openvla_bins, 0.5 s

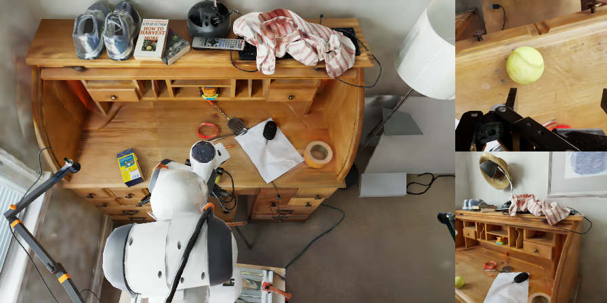R -93 81 1161, -8 23 97, -97 -25 -1, 89. Camera 1218, 0 -45 -89

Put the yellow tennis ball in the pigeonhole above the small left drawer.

140 128 138 121 141 137 254
